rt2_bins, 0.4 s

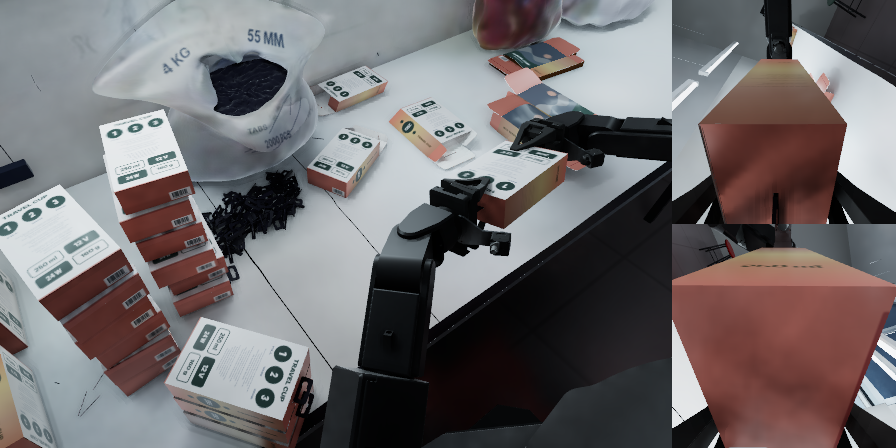R 401 -226 282, -1 100 6, 32 -5 95, 55. L 363 -88 301, 11 -99 -9, -32 5 -95, 61. Camera 77 399 832, 54 -37 -75, -58 -82 -1

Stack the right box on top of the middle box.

0 128 128 127 128 129 128 128 128 128 128 128 128 128 128
